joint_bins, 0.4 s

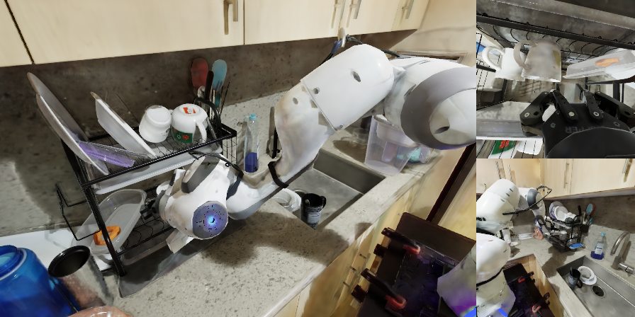R joints 29 46 3 -85 -103 142 117, 767 363 332, 89 -14 -43, 10 99 -11, 44. Camera 223 600 790, 57 -64 -52, -75 -66 -2

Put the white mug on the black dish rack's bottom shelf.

137 110 129 102 127 119 137 255
